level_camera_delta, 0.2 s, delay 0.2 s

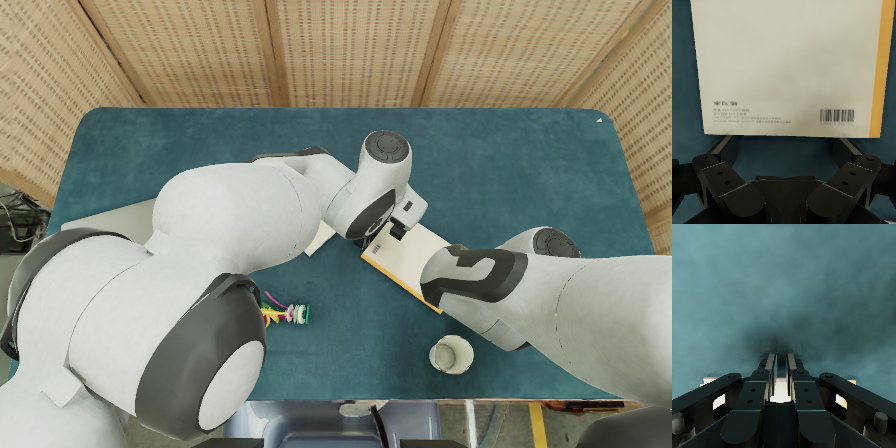R 284 830 180, -5 100 4, -60 0 -80, 10. L 100 844 329, 5 100 -3, -60 1 -80, 85. Camera 851, 1 93 37, 100 -1 0

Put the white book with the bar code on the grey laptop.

R485476515501500502500 L508475488497499498500
